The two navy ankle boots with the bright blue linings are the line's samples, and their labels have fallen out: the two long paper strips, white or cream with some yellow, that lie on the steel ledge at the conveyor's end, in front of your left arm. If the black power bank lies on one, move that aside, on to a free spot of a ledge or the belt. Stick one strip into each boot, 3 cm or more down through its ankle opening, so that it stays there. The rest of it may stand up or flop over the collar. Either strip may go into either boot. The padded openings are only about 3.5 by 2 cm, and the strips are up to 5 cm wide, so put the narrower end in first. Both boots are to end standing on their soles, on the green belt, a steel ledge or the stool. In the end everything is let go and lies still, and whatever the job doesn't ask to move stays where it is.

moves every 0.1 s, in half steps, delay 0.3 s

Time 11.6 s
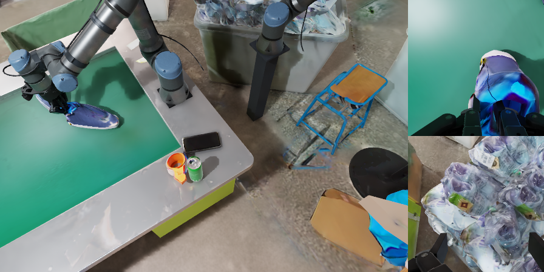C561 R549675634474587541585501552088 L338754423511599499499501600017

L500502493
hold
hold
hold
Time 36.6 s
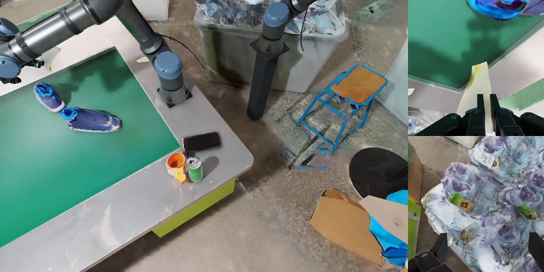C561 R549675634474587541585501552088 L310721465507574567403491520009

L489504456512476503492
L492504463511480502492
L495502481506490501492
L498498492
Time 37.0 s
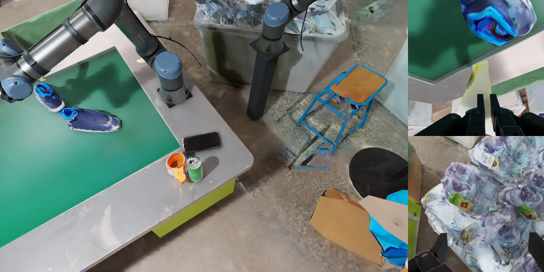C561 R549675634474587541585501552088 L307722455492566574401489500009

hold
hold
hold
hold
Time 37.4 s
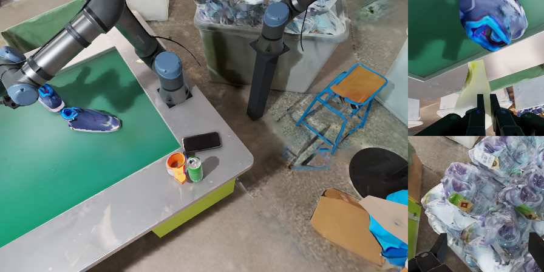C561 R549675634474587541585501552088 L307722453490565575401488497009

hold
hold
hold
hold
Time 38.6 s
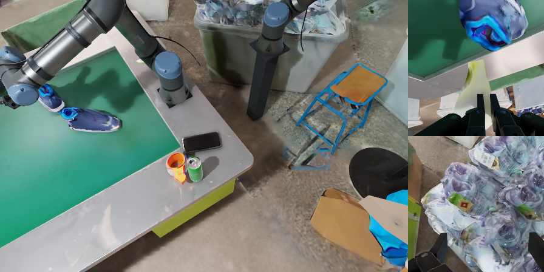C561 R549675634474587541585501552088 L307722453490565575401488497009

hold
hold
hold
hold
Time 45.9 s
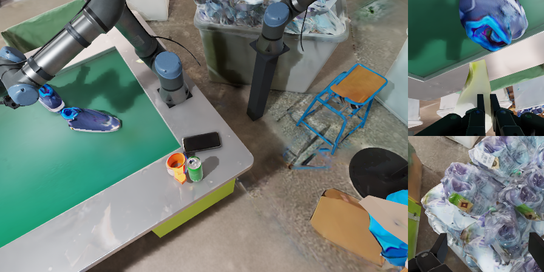C561 R549675634474587541585501552088 L306723455490565575401488497008

L489544507
L488540500
L489538498
L488538497
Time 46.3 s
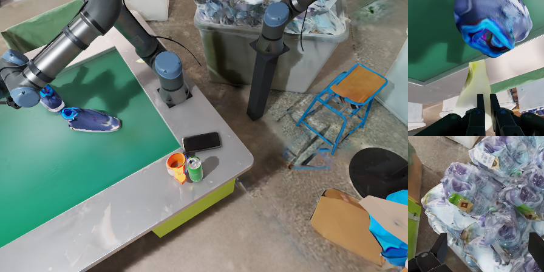C561 R549675634474587541585501552088 L304730458492565576401488499008

L487540499
L485542503
L484542504
L486540504
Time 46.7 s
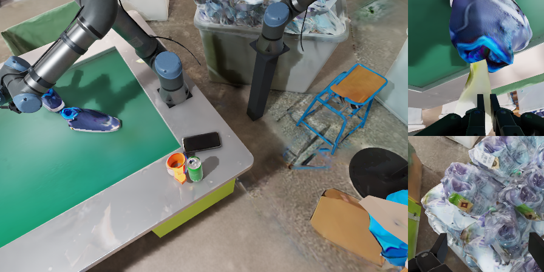C561 R549675634474587541585501552088 L302737457492565576401488499008

L488540505
L491534504
L492530502
L495522501
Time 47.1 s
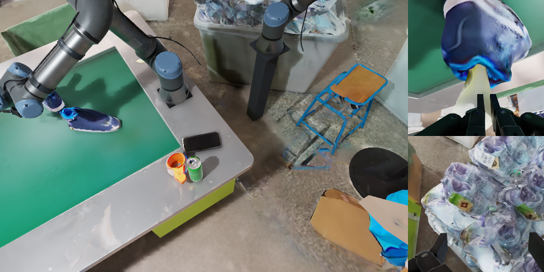C561 R549675634474587541585501552088 L300744457492565576401488499008

L495520501
L497512501
L499508502
hold
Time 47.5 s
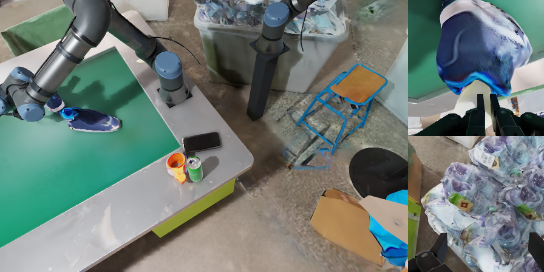C561 R549675634474587541585501552088 L299748457492565576401488499008

hold
hold
hold
L500500500500500500514
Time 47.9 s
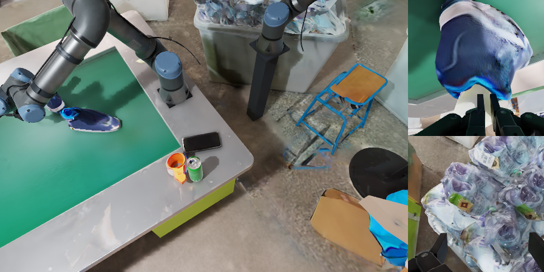C561 R549675634474587541585501552088 L299748457492565576401488499008

L499498497500500500514
L502486485500500500514
L503474472500500500505
L505458452
L504448442
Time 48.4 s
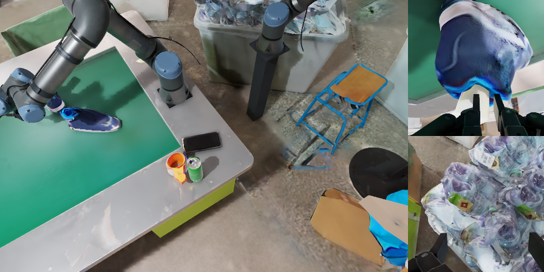C561 R549675634474587541585501552088 L299748457492565576401488499022

L505448440
L505454447
L505468464
L504476474
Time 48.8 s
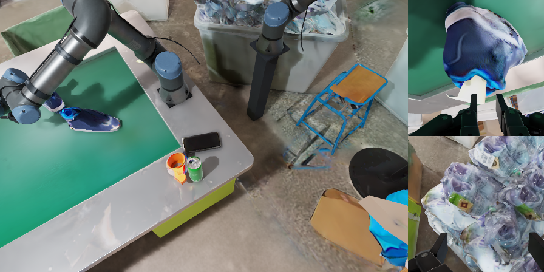C561 R549675634474587541585501552088 L299740447492565576401488499022

L503488488
L501492491
L499498497
L499498497
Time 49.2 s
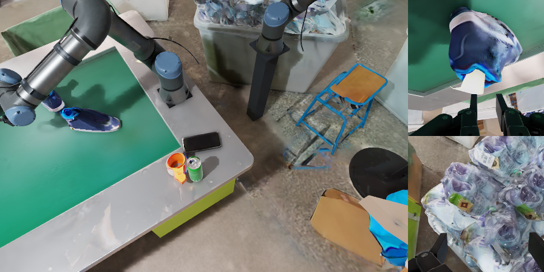C561 R549675634474587541585501552088 L300736442492565576401488499022

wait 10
L520488514498502499506
L537478529497504498506
L563468554493506496506
L576466568491508495500
L589470592484516495500
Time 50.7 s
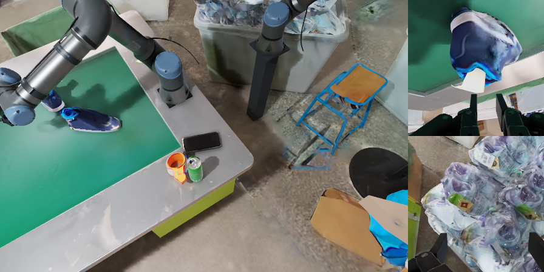C561 R549675634474587541585501552088 L304733445493566575401489501028

L594476604477520496500
L596488617472526497500
L597496615469526498500
L597506615467532501500
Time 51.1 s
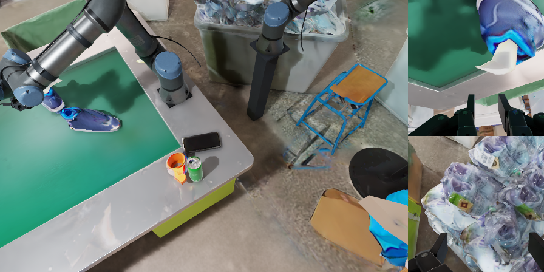C561 R549675634474587541585501552088 L320728461503574567401493512028

L601510613464532502500
L604514608462534505500
L608518604461534507500
L614520593461536514500
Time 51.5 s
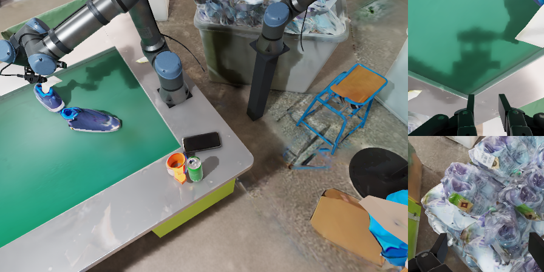C561 R549675634474587541585501552088 L336729479512585551405496530028

L619520586462536517500
L624522578462538522500
L626526574463540523500
L627536568465542528500
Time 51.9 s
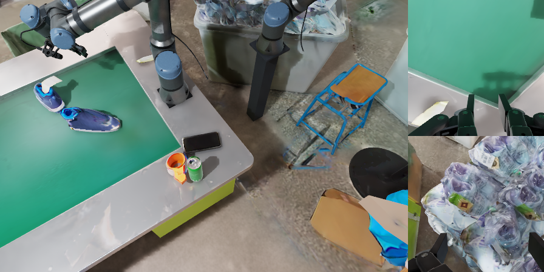C561 R549675634474587541585501552088 L359733499513597522415500553028

L626542565468542530500
L624554562469542533500
L621560558471544534500
L616572555473544538500
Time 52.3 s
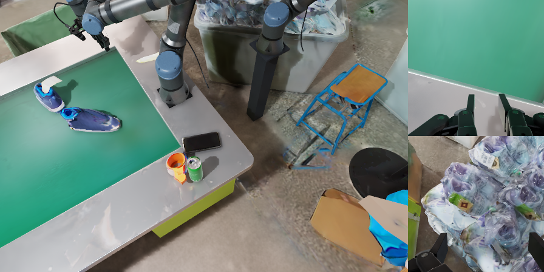C561 R549675634474587541585501552088 L379738510501600501430500571028

L612580554477542540500
L598580546481536535500
L586576539486532531500
L567562528490526524500
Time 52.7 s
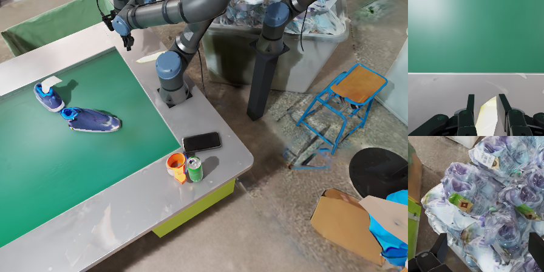C561 R549675634474587541585501552088 L400750520476596486452500588028

L557552522492522521500
L539534513494514515500
L530526508496512511500
L514514504499506506500
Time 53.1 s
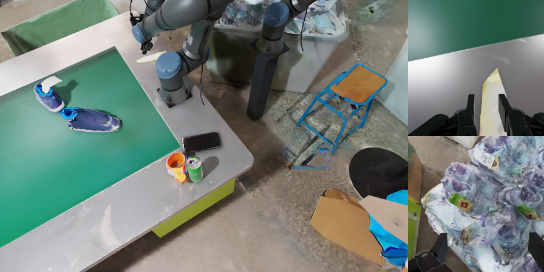C561 R549675634474587541585501552088 L414762526457589485468500595028

L507508500
hold
hold
hold
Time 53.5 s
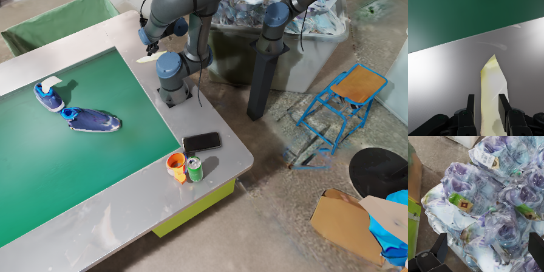C561 R549675634474587541585501552088 L417765527452586486473500596028

hold
L500510500
L497520501
L494532499
L492538498
L495534497
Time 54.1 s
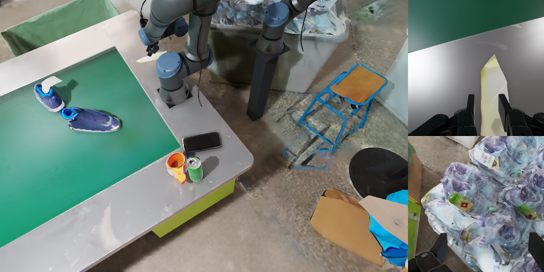C561 R549675634474587541585501552088 L417767527451586486473500596028

L497530498
L498518499
L498516499
L498506499
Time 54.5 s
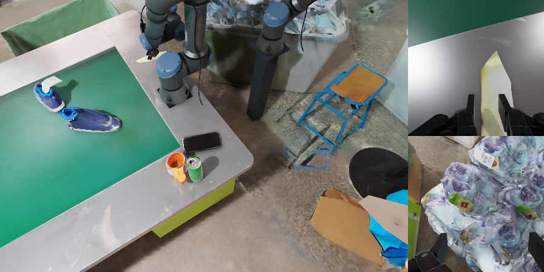C561 R549675634474587541585501552088 L416773527451586486473500596028

L500504500
hold
hold
hold
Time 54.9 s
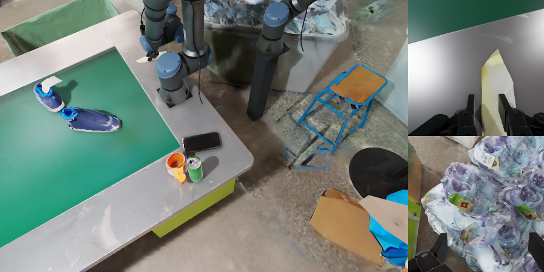C561 R549675634474587541585501552088 L415774527452586486473500596028

hold
L500502500
L500504500
L500506500
L501506498499502497500
L501506498
L498506499
L498506499
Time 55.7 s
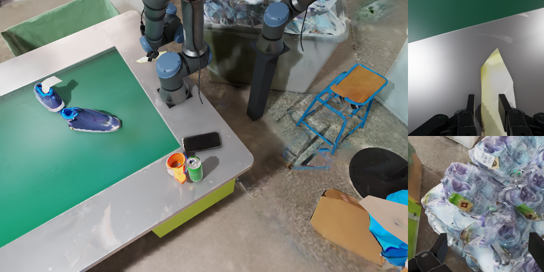C561 R549675634474587541585501552088 L416775527452587486473500596028

L498506499
L501506498
L501506498
L501506498
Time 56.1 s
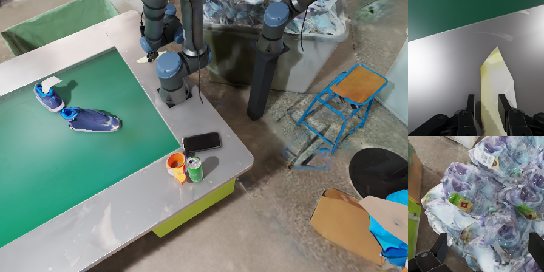C561 R549675634474587541585501552088 L415776527452587487474501596028

L500506500
L500500500
L500500500
L501498498
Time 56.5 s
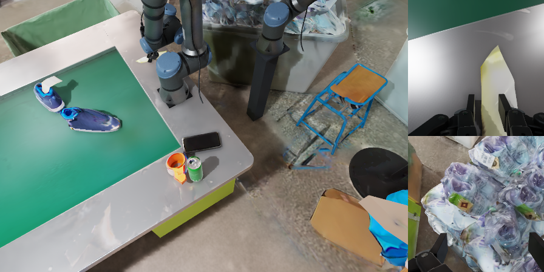C561 R549675634474587541585501552088 L415777527452587487474500596028

hold
hold
L500500500500500500472
L500500500500500500472
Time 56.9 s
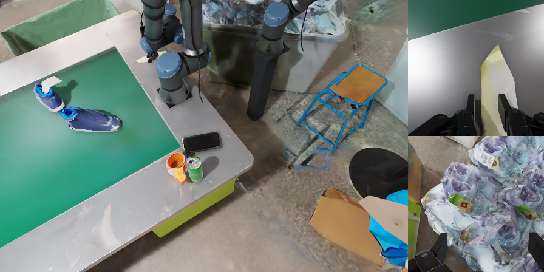C561 R549675634474587541585501552088 L415777527452587487474501596028

L500500500500500500473
L503500499500500500486
L501500498500500500492
L501500498500500500492
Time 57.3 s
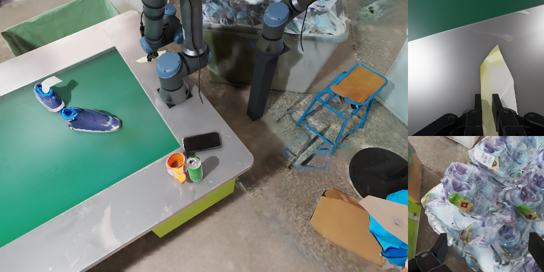C561 R549675634474587541585501552088 L415776527452587487474500596009

L500500500500500500492
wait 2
L498488499
L496474500
L491446499500498500492
L488426500500496500492
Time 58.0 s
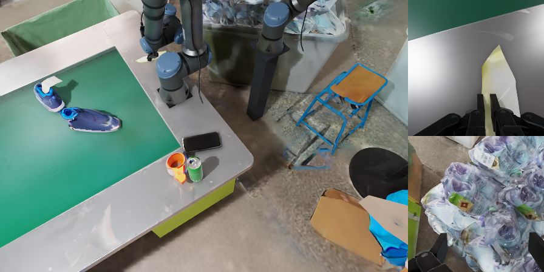C561 R549675634474587541585501552088 L415775527452587486474501596009

L478396498503492499492
L468378500502488497492
L434366501506480490492
L412364504506474485492
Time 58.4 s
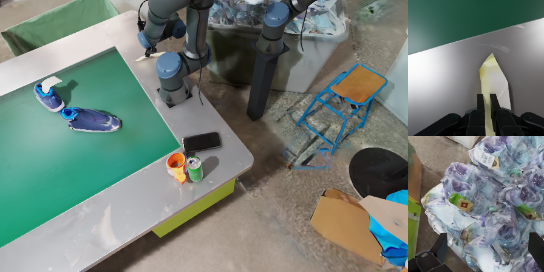C561 R549675634474587541585501552088 L413761526453587485471501596009

L378382498509466480492
L365398492510462478492
L348424478514460476492
L346436469517460475492
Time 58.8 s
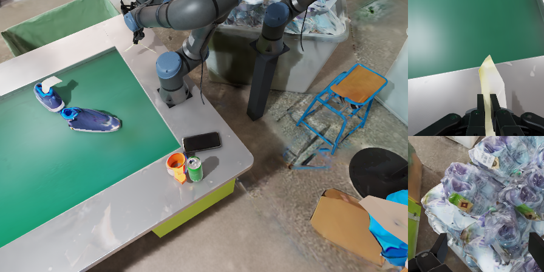C561 R549675634474587541585501552088 L399740527463591482457500591009

L347446452519460476492
L349448441520460477492
L361454418522458478492
L367460403525458478492
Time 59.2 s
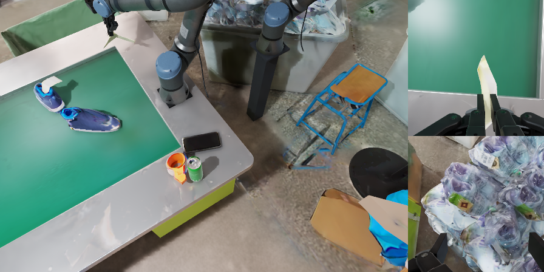C561 R549675634474587541585501552088 L371727522482597485436500577009

L385468381529454478492
L395474368533454480492
L418484352537450480492
L433488346540452479492
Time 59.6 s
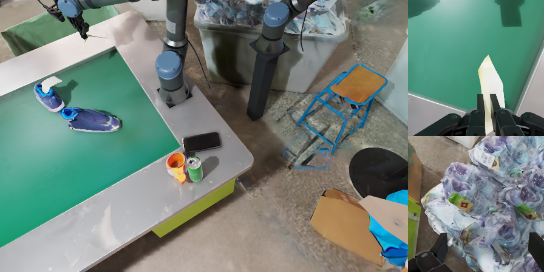C561 R549675634474587541585501552088 L345719502500600500415500553009

L458496338542452481492
L472500335543452482492
L491508330546452485492
L500508331549452487492
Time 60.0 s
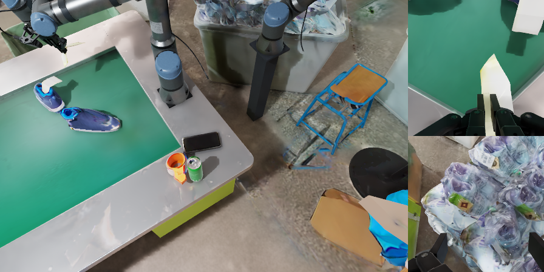C561 R549675634474587541585501552088 L334717474509596527403502525008

L514508343545456491492
L520506356542460492492
L526506378535466495492
L526504390534470497492
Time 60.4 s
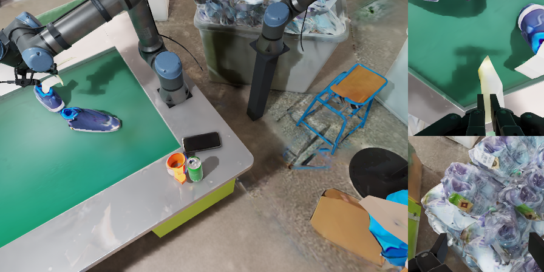C561 R549675634474587541585501552088 L334718444504583556400506497008

L525504415526476499492
L523502425523480500492
L517502447516484500492
L514502457512488500492
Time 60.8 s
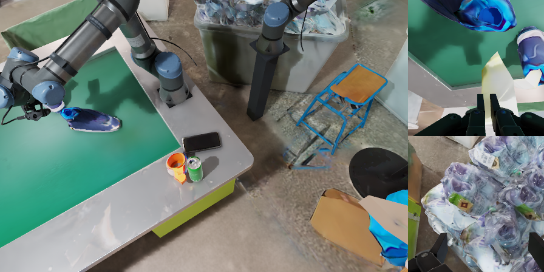C561 R549675634474587541585501552088 L338719427495571570402510482008

L506502478504494500492
L503502490
L498500499
hold
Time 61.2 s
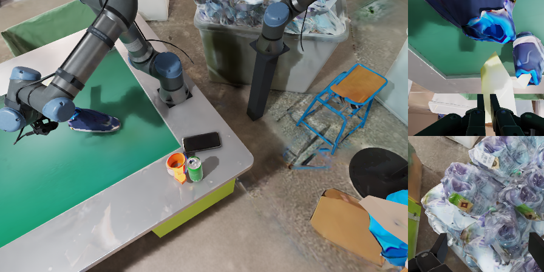C561 R549675634474587541585501552088 L341719419489565575404512475008

hold
hold
hold
hold
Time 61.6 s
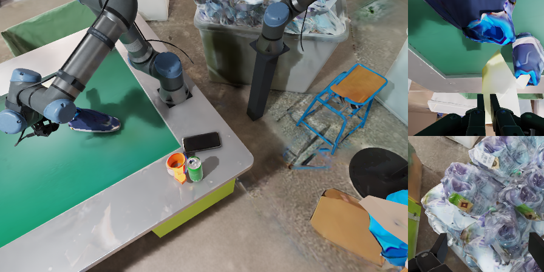C561 R549675634474587541585501552088 L341719419489565575404512475008

hold
hold
hold
hold
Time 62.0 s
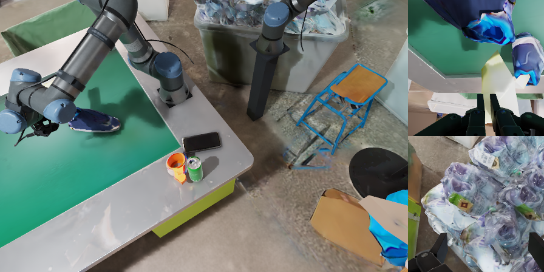C561 R549675634474587541585501552088 L341719419489565575404512475008

hold
hold
hold
hold
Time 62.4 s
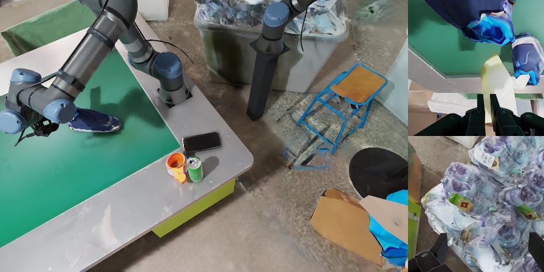C561 R549675634474587541585501552088 L341719419489565575404512475008

hold
hold
hold
hold
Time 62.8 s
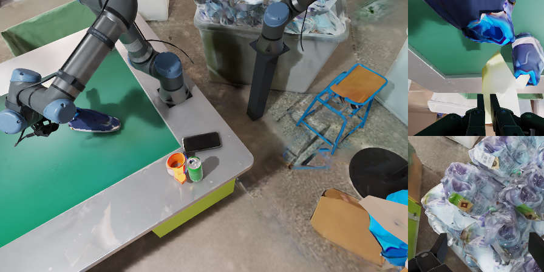C561 R549675634474587541585501552088 L341719419489565575404512475008

hold
hold
hold
hold
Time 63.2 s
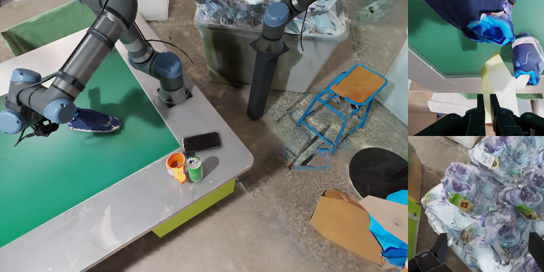C561 R549675634474587541585501552088 L341719419489565575404512475008

hold
hold
hold
hold
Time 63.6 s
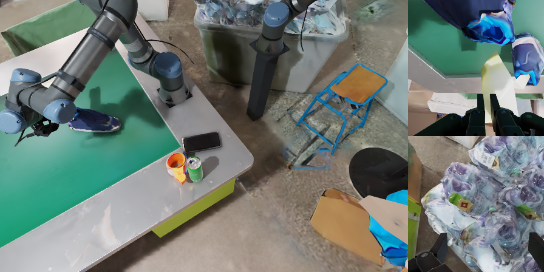C561 R549675634474587541585501552088 L341719419489565575404512475008

hold
hold
hold
hold
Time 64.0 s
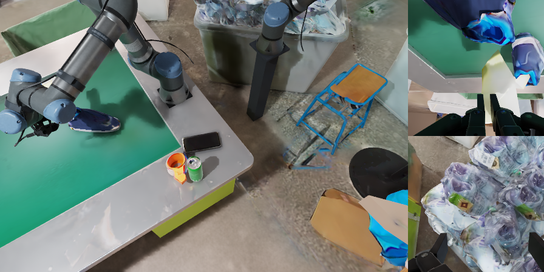C561 R549675634474587541585501552088 L341719419489565575404512475008

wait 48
L496504511
L491510523
L488524537
L487534541
L493542531
